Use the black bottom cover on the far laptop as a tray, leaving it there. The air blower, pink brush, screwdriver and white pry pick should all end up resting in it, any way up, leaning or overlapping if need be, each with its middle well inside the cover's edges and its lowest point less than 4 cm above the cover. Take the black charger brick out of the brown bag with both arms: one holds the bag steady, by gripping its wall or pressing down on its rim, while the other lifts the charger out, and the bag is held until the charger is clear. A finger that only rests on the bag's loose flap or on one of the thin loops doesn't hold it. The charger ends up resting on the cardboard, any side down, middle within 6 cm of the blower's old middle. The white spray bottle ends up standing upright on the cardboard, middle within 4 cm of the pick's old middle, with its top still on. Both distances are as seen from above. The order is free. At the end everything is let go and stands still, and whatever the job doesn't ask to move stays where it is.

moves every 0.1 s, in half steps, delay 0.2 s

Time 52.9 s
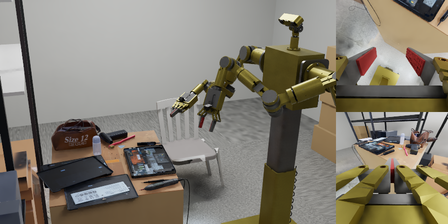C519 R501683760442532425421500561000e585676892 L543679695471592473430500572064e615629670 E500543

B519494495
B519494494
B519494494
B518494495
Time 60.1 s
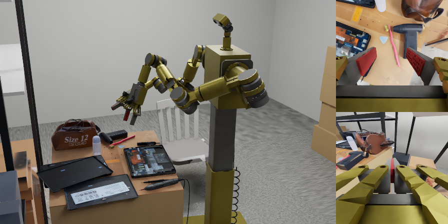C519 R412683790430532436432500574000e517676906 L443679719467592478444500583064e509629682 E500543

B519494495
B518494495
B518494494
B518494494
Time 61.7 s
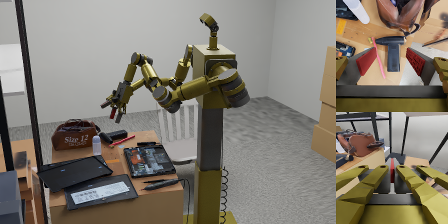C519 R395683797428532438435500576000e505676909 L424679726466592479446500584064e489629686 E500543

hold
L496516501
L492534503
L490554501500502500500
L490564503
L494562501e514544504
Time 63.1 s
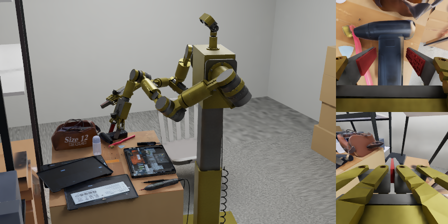C519 R395683798428532438435500576000e505676910 L421702727466592480448499585064e492642686 E500543

hold
hold
hold
L500498500502502500476
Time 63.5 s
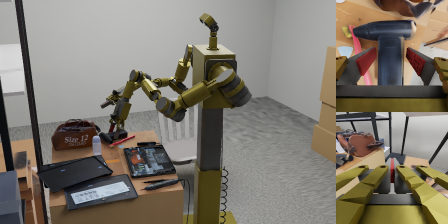C519 R395683798428532438435500576000e505676910 L420702727466592479447499585064e493643686 E500543

L500498500502502500476
L500500498500500500482
L502500500500500500491
L500500500500500500491
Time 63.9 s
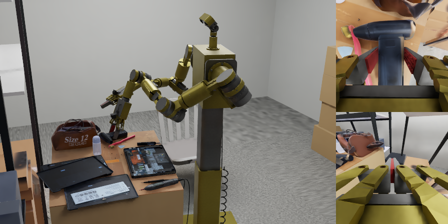C519 R395683798428532438435500576000e505676910 L420702727465592480448499585050e493643686 E500543

L500500500500500500491
hold
hold
hold
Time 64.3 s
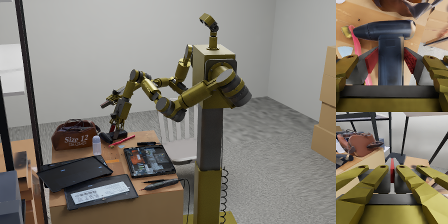C519 R395683798428532438435500576000e505676910 L420702727465592480448499585050e493643686 E500543

hold
L513480506
L525462510
L525430506
L526400502
L508402459
L489420416
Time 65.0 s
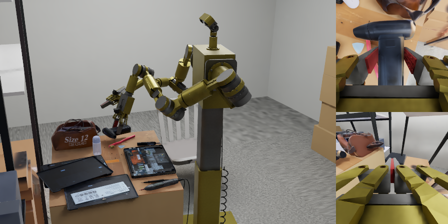C519 R395683798428532438435500576000e505676910 L426692727466592479448500585050e492641685 E500543

L480438396
L479450390500498500490
L477456386
L476454382502496500490
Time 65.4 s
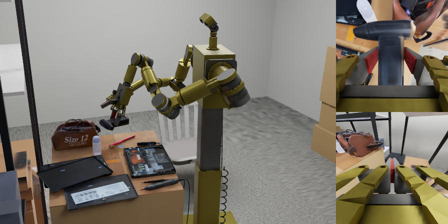C519 R395683798428532438435500576000e505676910 L424676710466592480448500586050e488635675 E500543

L474462381
L470468381
L457490383
L449508388498496502490e510504455
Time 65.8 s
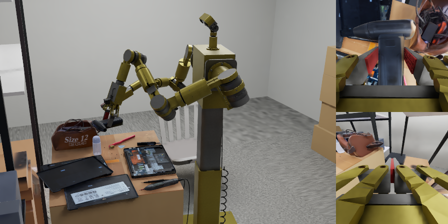C519 R395683798428532438435500576000e505676910 L418667682467592480447499585050e488632658 E500543

L442530393e511510467
L436544405
L438550407
L436552409500496498490
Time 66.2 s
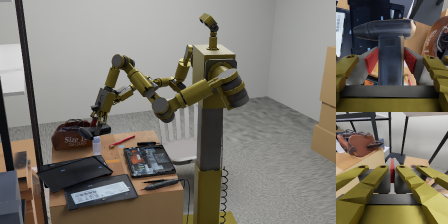C519 R395683798428532438435500576000e505676910 L407671663466592479446499584050e489631648 E500543

L437550411e498484500
L441546415e495478509
L449548432
L459546442
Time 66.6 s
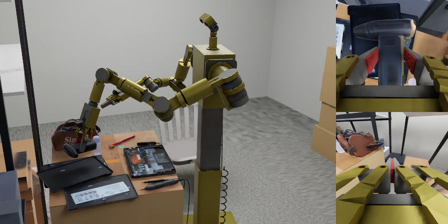C519 R395683798428532438435500576000e505676910 L393682642467592478445500583050e490628645 E500543

L467542461
L477542475
L485530488
L493520495
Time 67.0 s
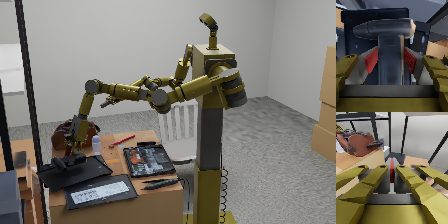C519 R395683798428532438435500576000e505676910 L384693631467592478444500583050e488621649 E500543

L496510497
hold
hold
hold
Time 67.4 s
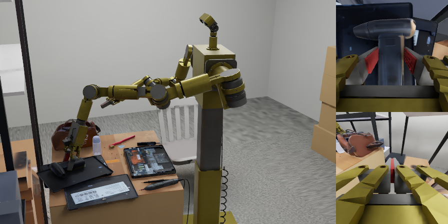C519 R395683798428532438435500576000e505676910 L383697630468592479444500583050e487617653 E500543

hold
hold
L500500500500498500514
L500500500500498500512
L500498500500500500510
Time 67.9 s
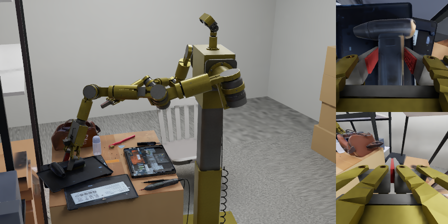C519 R395683798428532438435500576000e505676910 L383697630468592479444500583051e487617653 E500543

hold
hold
hold
hold
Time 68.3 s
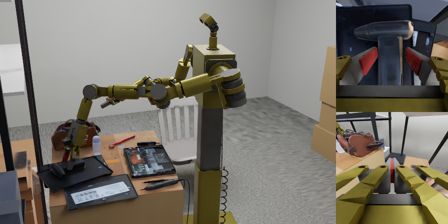C519 R395683798428532438435500576000e505676910 L382696630467592478444499583060e487617652 E500543

L504478503
L507454505
L529434522500502500500
L553424542502506498500e516558456
L572456566503512496500
L588490581503514494500
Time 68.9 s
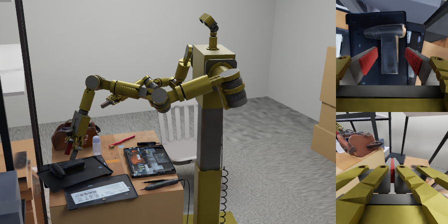C519 R395683798428532438435500576000e505676910 L387685635468592479445500583060e488622648 E500543

L593512585503516494500
L591516585503516494500
L594520583503514490500
L593518587503516492500
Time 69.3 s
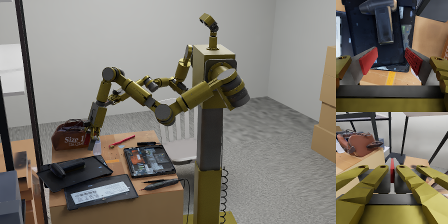C519 R395683798428532438435500576000e505676910 L406682651470594483453501588060e493638644 E500543

L593516589503516492500e517560539
L593518585505516493500e516556547
L593516587505516493500
L593516587503516492500
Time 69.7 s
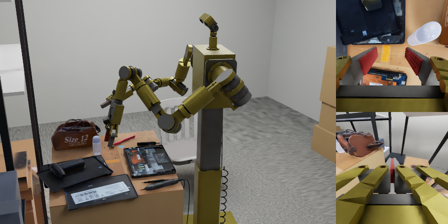C519 R395683798428532438435500576000e505676910 L427686669474596489464501593060e496651650 E500543

L595516590503516492500
L593516587503516492500
L591514587503516492500
L586514580503514492500e512518532
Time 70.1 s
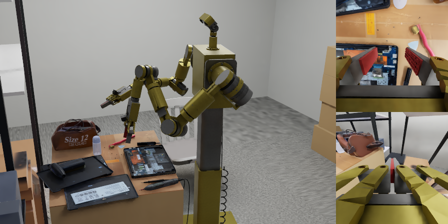C519 R395683798428532438435500576000e505676910 L447689687479598493474501597060e500660660 E500543

L572512566505512495500e506508515
L559510552503512494500
L543508540501508496500
L530504530500506498500e496494497
